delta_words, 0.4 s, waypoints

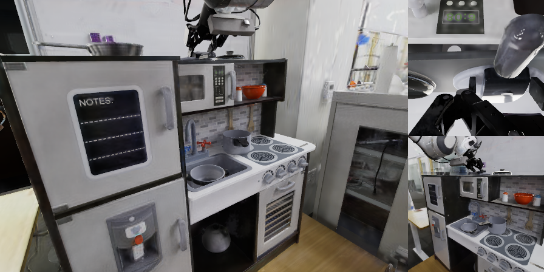R -12 -59 719, -35 67 65, -88 0 -47, 67. Camera 331, -1 31 95, 100 4 0

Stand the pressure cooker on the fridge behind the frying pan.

R right 9 up 25 near 13 tipaway 0 close 1
